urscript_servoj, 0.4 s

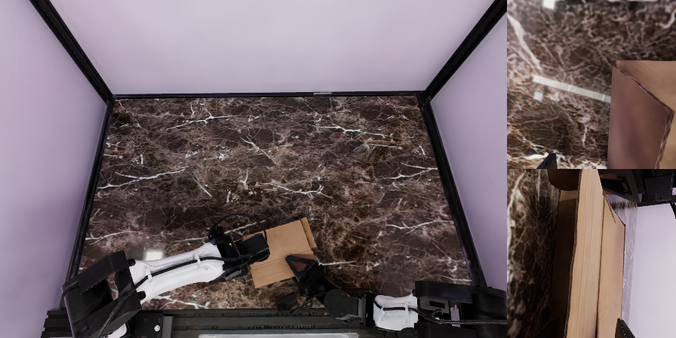R joints 84 110 23 63 30 -67, 152 -38 51, 64 68 -35, 38 12 92, 42. L joints -63 107 63 -50 -5 -80, 145 141 17, 4 10 -99, 28 -96 -9, 49. Camera 40 58 908, 42 0 -91, -1 -100 -1
servoj([1.4618, 1.9125, 0.3984, 1.0956, 0.5256, -1.1619]) # right
rq_move(139) # right
servoj([-1.1079, 1.8718, 1.0984, -0.8708, -0.0883, -1.3936]) # left
rq_move(118) # left

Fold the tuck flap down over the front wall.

servoj([1.4534, 1.8836, 0.4000, 1.0910, 0.5217, -1.1687]) # right
servoj([-1.1202, 1.8781, 1.0794, -0.8377, -0.0890, -1.3943]) # left
rq_move(117) # left
